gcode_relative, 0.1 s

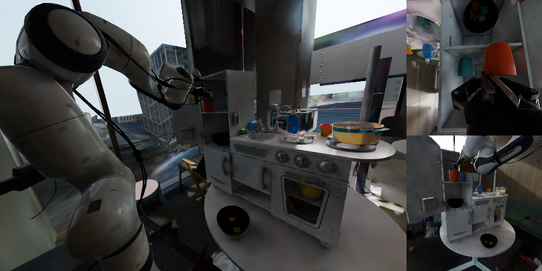R 662 122 690, 88 -20 -43, 23 97 3, 6. Camera -75 -370 681, 75 61 -24, 60 -79 -11

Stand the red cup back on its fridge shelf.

G91 G1 X7.9 Y-1.2 Z-0.2 A0.0 B-0.2 C0.0 S0.0
